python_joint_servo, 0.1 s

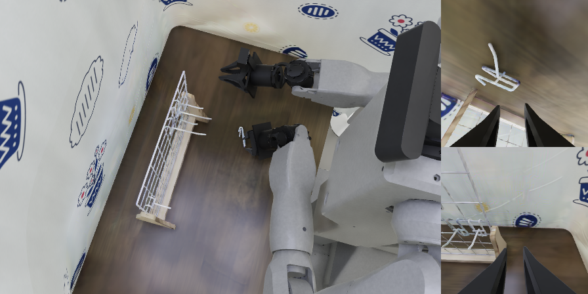R joints 31 -9 1 125 -11 -26 -4, 446 -223 271, 92 6 -38, 5 -100 -4, 20. L joints 20 17 -84 -92 -95 28 74, 339 -113 58, 54 3 -84, -46 85 -27, 29. Camera 311 264 1431, 7 -24 -97, -96 -28 0
right.servo_j([0.540, -0.155, 0.017, 2.175, -0.186, -0.448, -0.076])
right.gripper.move(0.020)
left.servo_j([0.342, 0.291, -1.459, -1.607, -1.661, 0.485, 1.288])
left.gripper.move(0.029)

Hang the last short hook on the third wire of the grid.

left.servo_j([0.381, 0.221, -1.522, -1.537, -1.720, 0.423, 1.341])
left.gripper.move(0.030)
